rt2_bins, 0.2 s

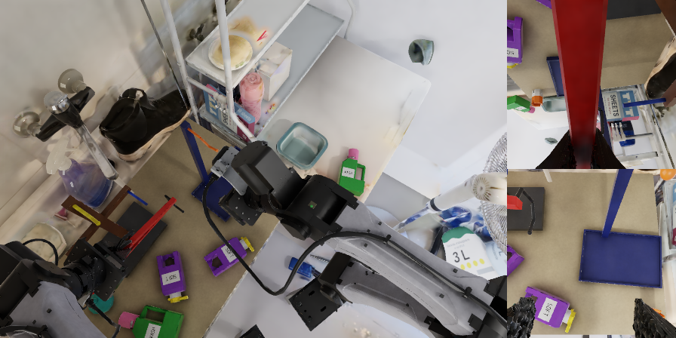R 272 -67 362, 60 20 -78, 33 -94 1, 65. L 304 179 324, 27 -47 -84, 95 29 14, 11. Camera 71 30 987, 32 -23 -92, -58 -81 0

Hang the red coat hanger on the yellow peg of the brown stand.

0 128 129 129 129 127 126 78 132 131 129 127 130 130 255
